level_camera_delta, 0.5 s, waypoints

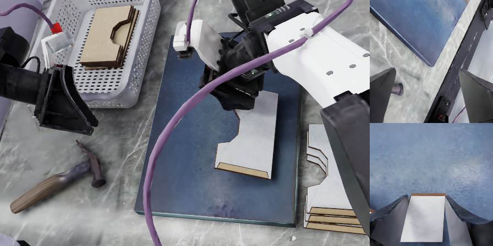R -111 613 394, -71 68 17, 19 -4 98, 49. L -359 572 351, 84 53 -13, 36 -72 -59, 85. Camera 717, -26 84 47, 95 30 0

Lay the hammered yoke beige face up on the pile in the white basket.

R504428509517511539457 L567473513474486479501
